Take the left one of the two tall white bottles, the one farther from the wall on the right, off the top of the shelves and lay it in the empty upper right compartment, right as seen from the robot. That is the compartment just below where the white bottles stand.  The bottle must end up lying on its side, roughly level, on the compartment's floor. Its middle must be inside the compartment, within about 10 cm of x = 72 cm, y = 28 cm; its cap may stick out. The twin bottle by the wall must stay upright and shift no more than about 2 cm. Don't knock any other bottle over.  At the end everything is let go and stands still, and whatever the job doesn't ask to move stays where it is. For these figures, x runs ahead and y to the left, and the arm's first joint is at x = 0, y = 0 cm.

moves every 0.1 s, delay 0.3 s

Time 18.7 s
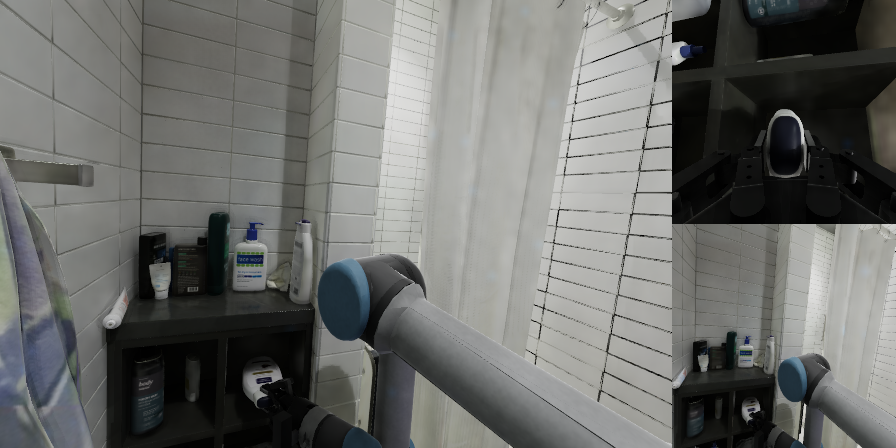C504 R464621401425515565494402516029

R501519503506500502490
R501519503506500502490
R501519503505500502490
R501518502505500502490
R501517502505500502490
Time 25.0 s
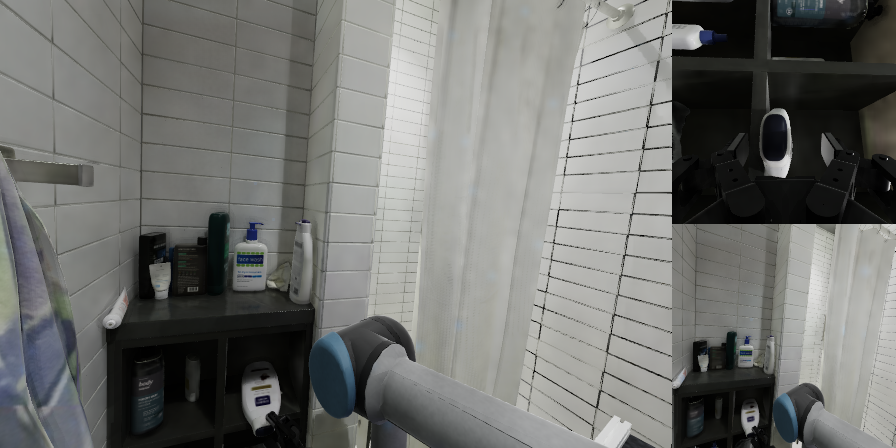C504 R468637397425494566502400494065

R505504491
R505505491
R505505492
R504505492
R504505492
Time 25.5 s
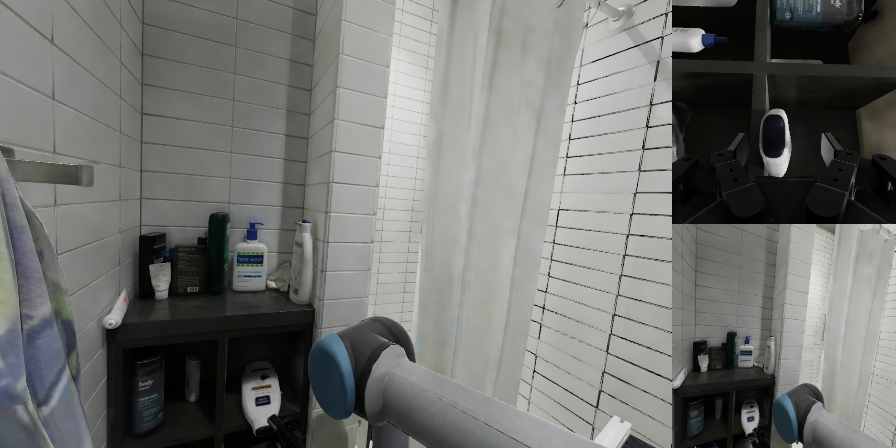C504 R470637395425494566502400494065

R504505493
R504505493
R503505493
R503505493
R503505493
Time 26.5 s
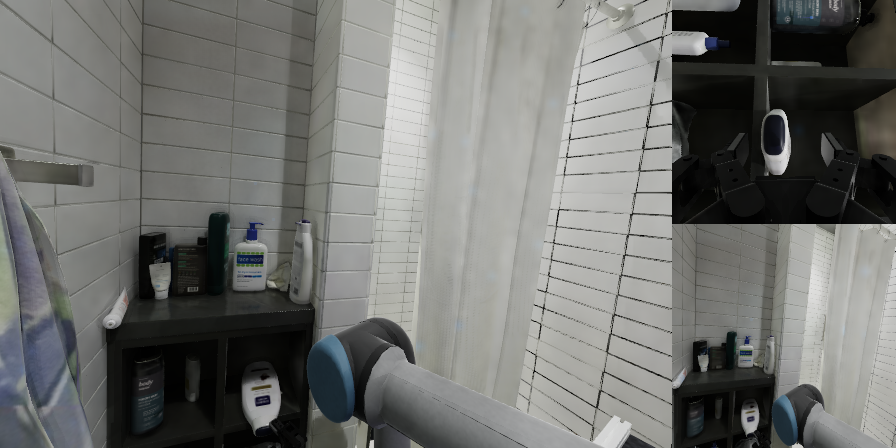C504 R472637392425494566502400494065

R502505495
R502505496
R501504496
R501504496
R501504497
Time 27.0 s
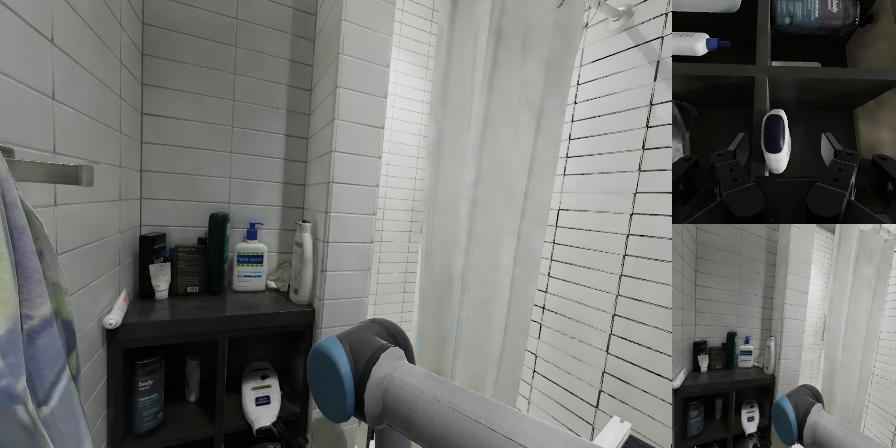C504 R472637391425494566502400494065

R501503498
R500502499
hold
hold
hold
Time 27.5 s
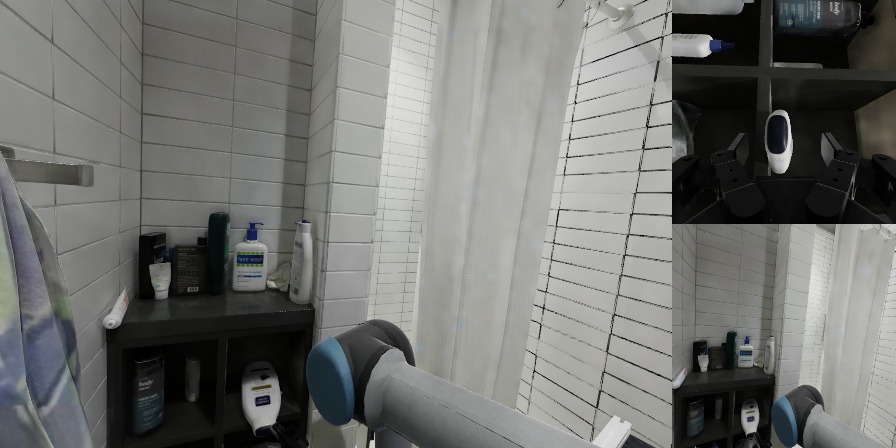C504 R473638390425495565502400494065

hold
hold
hold
hold
hold
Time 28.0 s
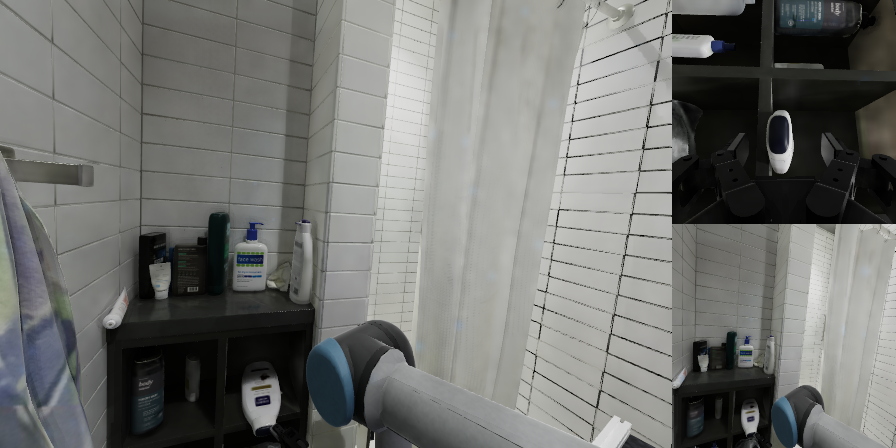C504 R473638390425495565502400494065

hold
hold
hold
hold
hold
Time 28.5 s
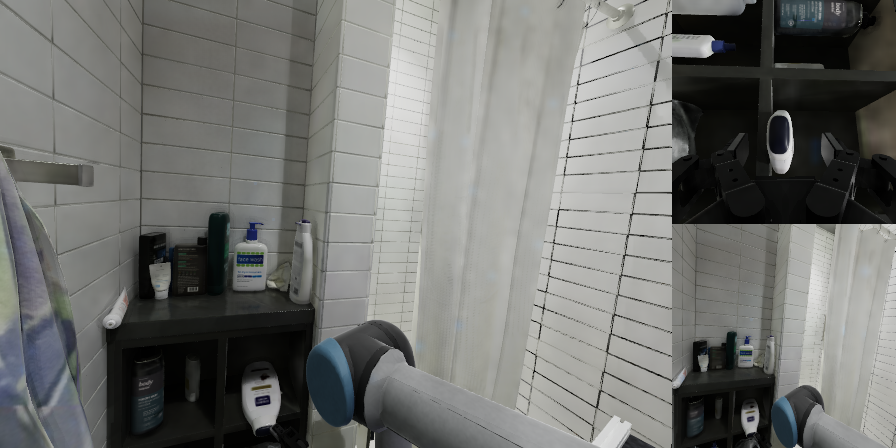C504 R473638390425495565502400494065

hold
hold
hold
hold
hold
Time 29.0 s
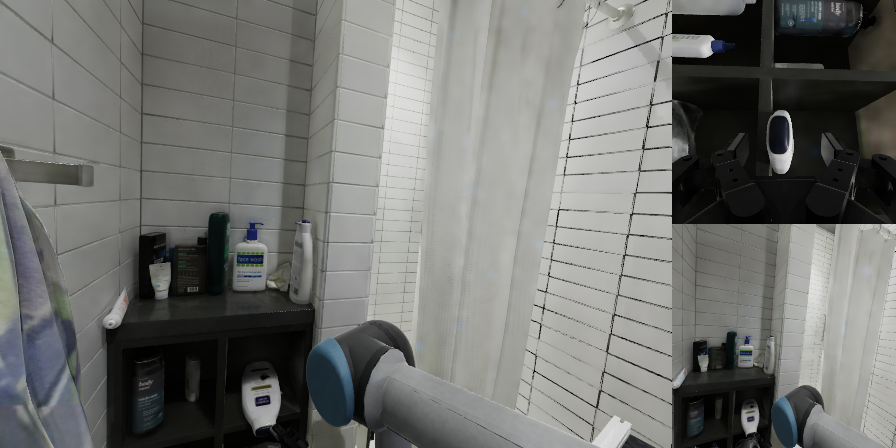C504 R473638390425495565502400494065

done
